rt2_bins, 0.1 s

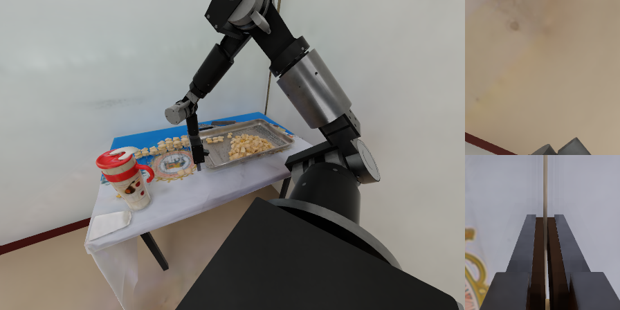R 556 -419 74, 0 1 -100, -81 58 0, 1. L 415 539 304, -2 -1 -100, -100 0 2, 74. Base. Head -55 36. Camera 105 -46 556, 46 -67 -59, -82 -57 0

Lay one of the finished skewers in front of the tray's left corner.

0 122 131 128 128 129 135 255 128 128 128 128 128 128 0 128 128 128 128 128
